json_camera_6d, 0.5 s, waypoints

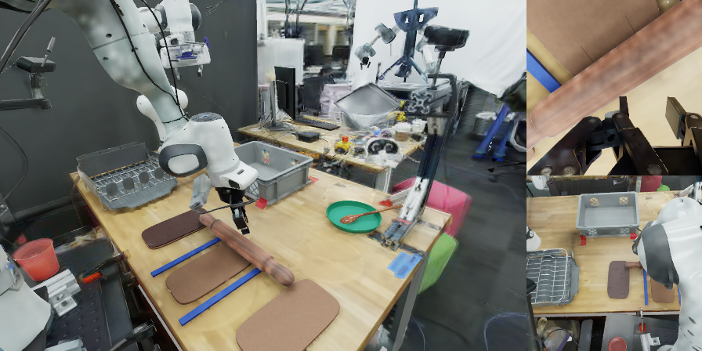R -55 149 768, 23 83 51, -14 -49 86, 41. Camera 546, -5 -90 -43
{"arm": {"position": [-0.055, 0.149, 0.768], "rotation": [-0.963, 0.270, -0.006, -0.142, -0.489, 0.861], "gripper": 0.041}}

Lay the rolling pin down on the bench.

{"arm": {"position": [-0.057, 0.151, 0.766], "rotation": [-0.967, 0.254, 0.017, -0.113, -0.489, 0.865], "gripper": 0.042}}
